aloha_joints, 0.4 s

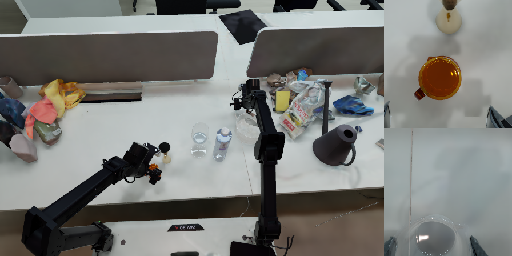R joints -2 146 140 -50 -1 -3, 622 -322 53, 50 1 -87, 2 -100 0, 59. L joints -33 74 52 -42 -1 -1, 256 143 107, 36 -22 -91, -53 -85 0, 77. Camera -115 -13 983, 55 -3 -84, -4 -100 1
[-0.580, 1.285, 0.916, -0.740, -0.021, -0.011, 0.88, -0.029, 2.553, 2.437, -0.877, -0.026, -0.050, 0.67]

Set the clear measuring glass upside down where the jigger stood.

[-0.618, 1.325, 0.975, -0.541, 0.168, -0.524, 0.89, -0.052, 2.661, 2.716, -1.058, -0.113, -0.199, 0.50]
